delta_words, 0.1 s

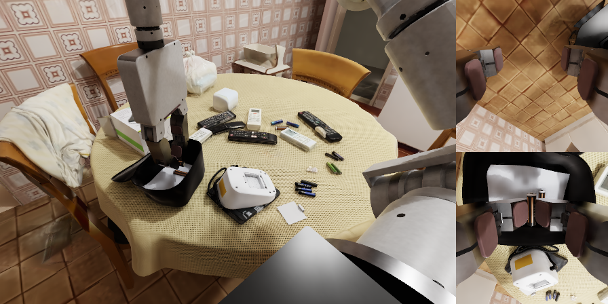R -138 379 429, 1 100 0, 33 0 94, 17. L -613 519 26, 7 100 -4, 99 -7 -8, 102. Base. Head -38 39. Camera 451, 0 63 78, 100 0 0

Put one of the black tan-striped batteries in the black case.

R left 1 down 10 tipaway 0 close 1 L right 0 tipaway 0 B500500500 E501500
